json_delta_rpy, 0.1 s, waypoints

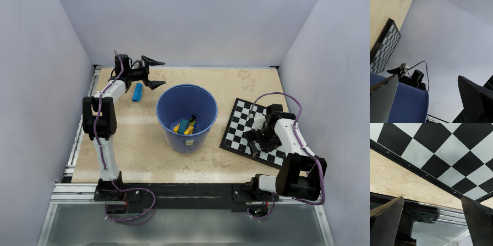R 173 -339 81, 2 5 -100, 30 -95 -4, 86. L 517 117 213, 41 -88 -23, 48 0 88, 86. Camera -157 16 958, 48 -1 -88, 0 -100 1

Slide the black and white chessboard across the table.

{"right": {"position": {"x": -6.2, "y": 71.0, "z": -16.3}, "rotation": {"roll": -2.0, "pitch": -3.3, "yaw": -29.9}, "grip": 1.00}, "left": {"position": {"x": -0.1, "y": 0.1, "z": -1.1}, "rotation": {"roll": -0.2, "pitch": 0.3, "yaw": 0.3}}}
